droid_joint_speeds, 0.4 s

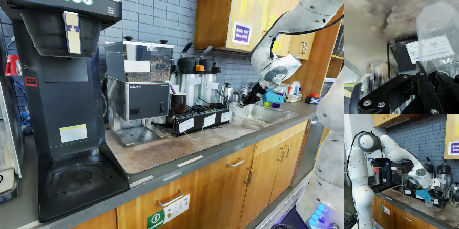R joints -11 -2 -23 -140 74 161 -87, 478 -317 138, 64 -4 -77, 21 97 12, 10. Camera -27 610 350, 75 -60 -28, -62 -78 4

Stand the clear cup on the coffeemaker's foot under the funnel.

[0.00, 0.00, 0.00, 0.00, 0.01, 0.00, 0.00, 1.00]
